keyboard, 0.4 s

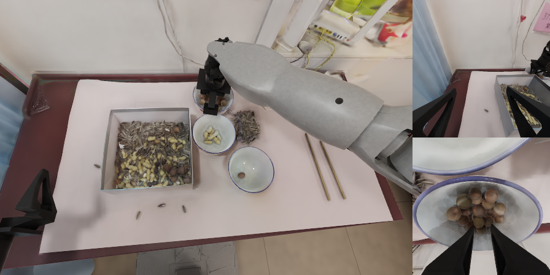R 74 546 397, 4 97 23, -99 1 13, 30. L -296 358 61, -7 14 99, 100 0 7, 89. Camera 603, 9 92 38, 100 -10 0

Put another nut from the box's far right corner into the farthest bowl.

R> a26 r76 s17 i1 q1 l2 z2 L> x1
